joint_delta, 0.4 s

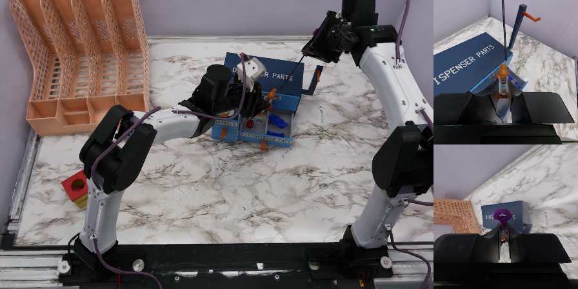R joints 5 104 102 -39 -6 34, 486 -222 244, 74 18 -65, -22 -84 -49, 14. L joints -40 119 76 28 24 -5, 406 -110 133, 44 -87 -23, -86 -48 18, 21. Camera -178 32 917, 50 -1 -87, -2 -100 1

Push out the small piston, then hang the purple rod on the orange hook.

R515481474527512511486 L500500500500500500480
